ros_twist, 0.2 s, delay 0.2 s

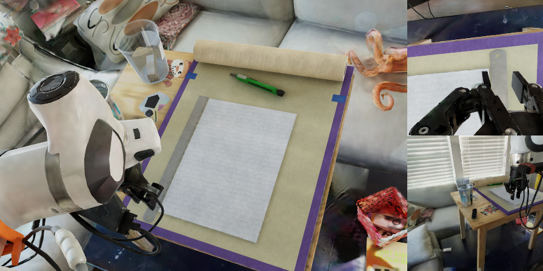R 405 126 71, -4 1 -100, 34 94 -1, 33. Camera 151 -179 724, 51 26 -82, 13 -97 -22

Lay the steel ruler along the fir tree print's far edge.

twist: {linear: {x: -0.010, y: 0.005, z: -0.027}, angular: {x: -0.01, y: 0.00, z: 0.03}}
gripper: {position: 0.033}
